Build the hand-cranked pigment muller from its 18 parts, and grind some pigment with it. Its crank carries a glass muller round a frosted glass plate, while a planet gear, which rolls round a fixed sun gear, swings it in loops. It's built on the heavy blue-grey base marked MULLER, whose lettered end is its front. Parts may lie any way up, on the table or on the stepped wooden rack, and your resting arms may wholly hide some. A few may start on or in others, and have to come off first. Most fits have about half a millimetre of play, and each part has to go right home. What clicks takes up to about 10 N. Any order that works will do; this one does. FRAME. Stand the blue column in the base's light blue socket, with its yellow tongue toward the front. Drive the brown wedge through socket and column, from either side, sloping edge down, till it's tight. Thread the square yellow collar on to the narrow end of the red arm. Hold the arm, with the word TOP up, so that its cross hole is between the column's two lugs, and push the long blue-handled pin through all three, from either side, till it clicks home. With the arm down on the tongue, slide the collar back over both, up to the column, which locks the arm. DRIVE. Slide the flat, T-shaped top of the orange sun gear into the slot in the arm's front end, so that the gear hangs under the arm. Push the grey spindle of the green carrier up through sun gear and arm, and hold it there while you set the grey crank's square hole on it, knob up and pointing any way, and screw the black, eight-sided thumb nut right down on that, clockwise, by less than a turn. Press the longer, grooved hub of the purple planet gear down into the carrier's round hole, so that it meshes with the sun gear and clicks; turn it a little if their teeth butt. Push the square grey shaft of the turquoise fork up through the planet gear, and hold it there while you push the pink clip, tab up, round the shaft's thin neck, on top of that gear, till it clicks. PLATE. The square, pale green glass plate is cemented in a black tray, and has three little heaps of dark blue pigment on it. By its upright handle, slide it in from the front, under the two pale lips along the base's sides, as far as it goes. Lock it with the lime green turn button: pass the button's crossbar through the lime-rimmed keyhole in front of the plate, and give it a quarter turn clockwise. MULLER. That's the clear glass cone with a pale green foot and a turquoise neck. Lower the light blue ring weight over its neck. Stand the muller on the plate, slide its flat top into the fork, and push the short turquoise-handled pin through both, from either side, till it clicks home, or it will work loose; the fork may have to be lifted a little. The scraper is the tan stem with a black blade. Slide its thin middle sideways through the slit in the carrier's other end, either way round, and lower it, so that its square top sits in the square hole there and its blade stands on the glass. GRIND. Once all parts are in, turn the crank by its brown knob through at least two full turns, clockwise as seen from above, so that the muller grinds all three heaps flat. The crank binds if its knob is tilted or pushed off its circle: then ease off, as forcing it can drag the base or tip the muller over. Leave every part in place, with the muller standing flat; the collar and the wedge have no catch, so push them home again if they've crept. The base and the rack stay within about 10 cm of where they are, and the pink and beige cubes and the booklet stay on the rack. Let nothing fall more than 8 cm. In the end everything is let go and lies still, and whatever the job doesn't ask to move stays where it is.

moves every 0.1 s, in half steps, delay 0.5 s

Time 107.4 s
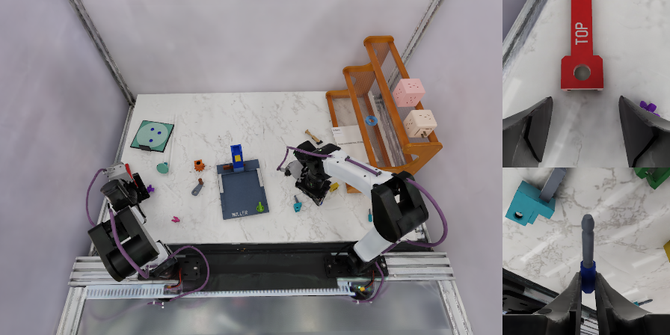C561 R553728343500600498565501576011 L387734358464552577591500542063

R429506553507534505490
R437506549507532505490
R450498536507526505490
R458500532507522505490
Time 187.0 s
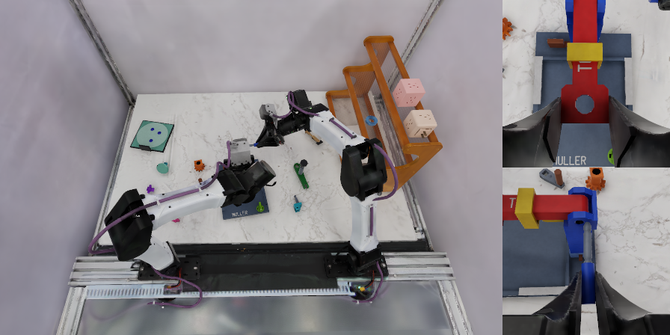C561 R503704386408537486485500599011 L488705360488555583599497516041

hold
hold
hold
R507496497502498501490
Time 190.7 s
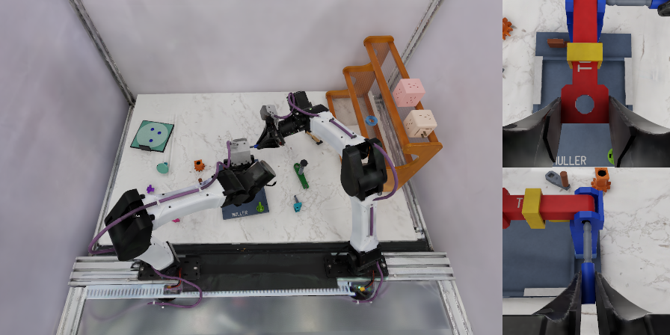C561 R503704385408535484484501599011 L488705360488555583599497516041

R494504498
hold
R502502501
R504502501
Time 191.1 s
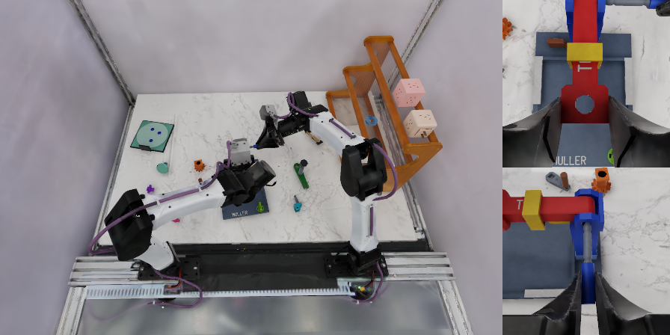C561 R502704384408535484484502599011 L488705360488555583599497516041

R504502501
R504502501
R504502501
R504502501
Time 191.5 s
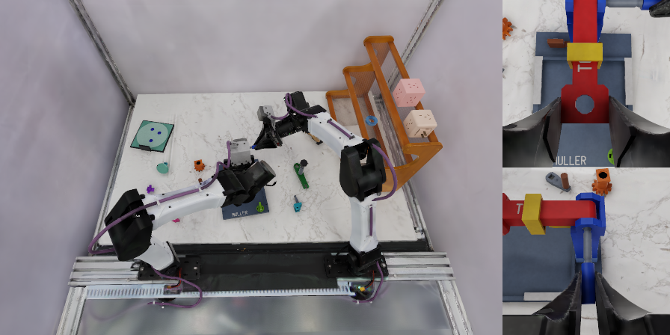C561 R501704384408536484484502599011 L488705360488555583599497516041

R504502501
R504502501
R504502501
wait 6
R494502498
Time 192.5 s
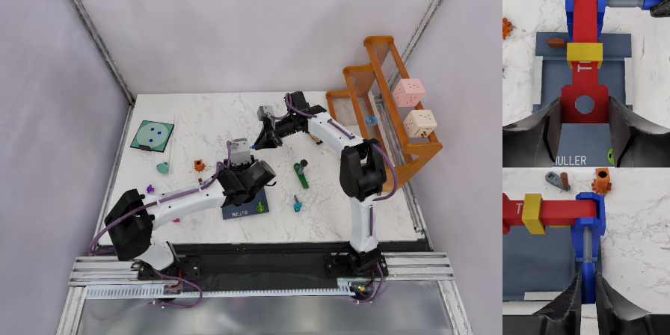C561 R501704384408536485484501599011 L488705360488555583599497516041

R488502496
R487502498
R484502499
R477502498
R480502498
R477502498
R472500498
R472500498
R465502498
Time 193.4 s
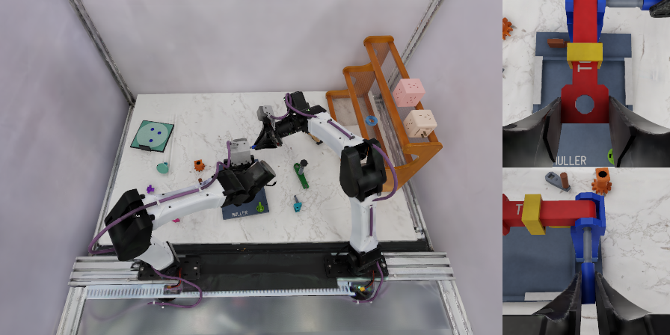C561 R500704384408536485484502599011 L488705360488555583599497516041

R461502497506498502490
R461500497506496502490
R500500500500500500490
hold
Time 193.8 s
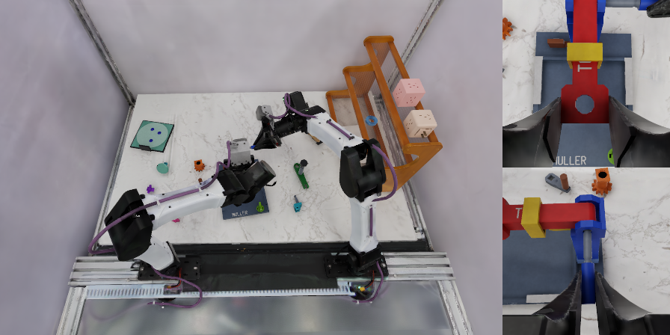C561 R500704384408537485486504599011 L488705360488555583599497516041

hold
hold
R487494491499496504490 L500498500
R478488482500492507490 L502496501
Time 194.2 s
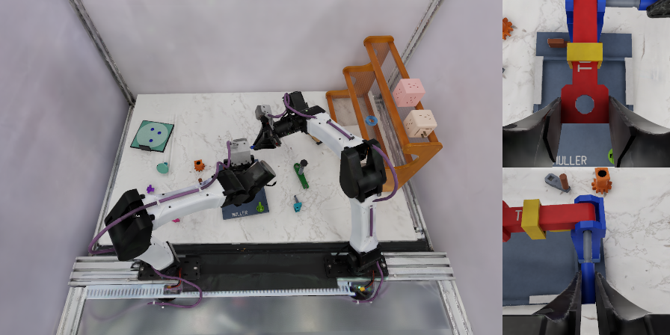C561 R500704384408538486487506599011 L488706359488555583599498516041

R472486478500488510490 L502496501498500499490
R470484477500488510490 L502496501
R470484477500488510490 L502492501
R468484476500488510490 L502490501
R468484476500488510490 L503490499
R467484477500488510490 L504490498
R467484477500488510490 L502492497
R467484477500488510490 L502496497
R465484476500488510490 L502500497
R465484476500488510490 L501502498
R465484476500488510490
R465484476500488510490 L499502502
R465484476500488510490 L499498502
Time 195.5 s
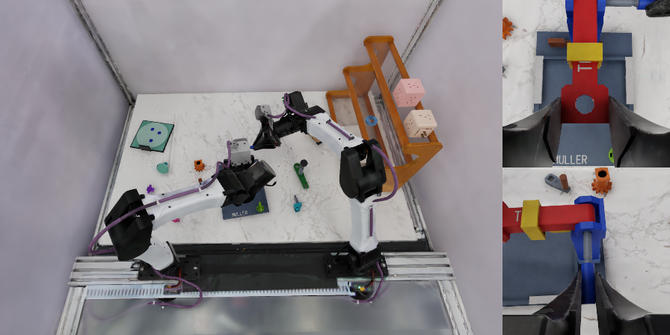C561 R499704384408538486487505599011 L488705359488555582599498516041

R463484477500488510490 L499496502
R463484477500488510490 L502496501
R463484477500488510490 L503496499
R463484477500488510490 L503496499
R463484477500488510490 L503496499
R463484477500488510490 L503496499
R463484477500488510490 L503496499
R463484477500488510490 L503496499
R465484476500490510490 L502496501
R472484478498490510490 L502496501
R480484479493492510490 L502496501
R485484480493492510490 L503496502
R486484481494492508490 L503496502
R488486482496492509490 L503496502
R488486482496492509490 L503498502
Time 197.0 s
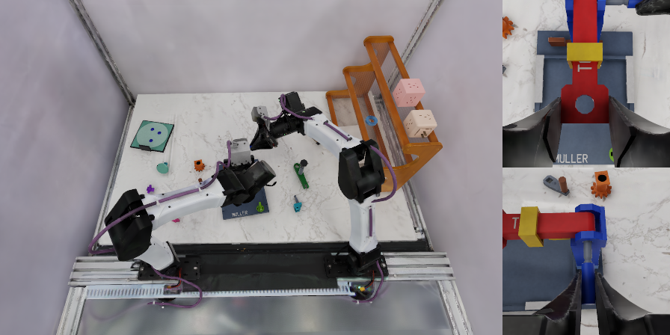C561 R497704383409538486486502599011 L488705359488556582599498516041

R488486482496492509490
R490486483497492508490
R491484482497492508490
R493484483497492508490
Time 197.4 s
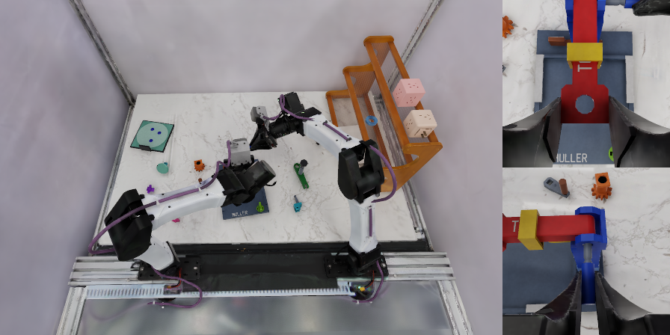C561 R496704383408538486486503599011 L488705359488556582599498516041

R493486483495492507490
R493486483495492507490
R493486483495492507490
R493486483495492507490
